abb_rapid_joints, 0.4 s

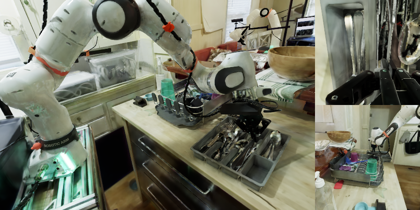R joints -14 48 -6 -89 -18 147 -23, 699 -271 40, 11 -29 -95, -31 90 -31, 3. Camera 172 -647 495, 30 84 -44, 92 -38 -10
MoveAbsJ [-14.1,47.5,-5.6,-89.1,-17.9,146.8,-23.0], vmax, fine, tool0;
g_MoveTo 2.6;

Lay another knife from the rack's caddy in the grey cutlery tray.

MoveAbsJ [-14.0,47.0,-5.5,-89.5,-18.2,146.8,-23.1], vmax, fine, tool0;
g_MoveTo 0.4;
